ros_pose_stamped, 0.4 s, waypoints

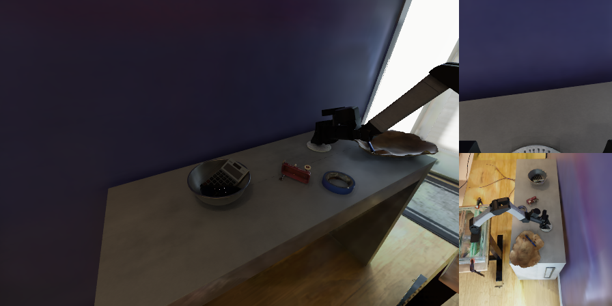R 608 25 17, 90 -21 -38, -22 -97 0, 39. Camera 129 759 431, 75 -41 -51, -50 -87 -3
pose: {position: {x: 0.6078, y: 0.0251, z: 0.0172}, orientation: {x: 0.824, y: -0.094, z: 0.556, w: 0.062}}
gripper: {position: 0.0393}

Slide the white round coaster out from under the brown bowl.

pose: {position: {x: 0.5364, y: 0.0431, z: 0.0138}, orientation: {x: 0.837, y: -0.102, z: 0.534, w: 0.065}}
gripper: {position: 0.0401}
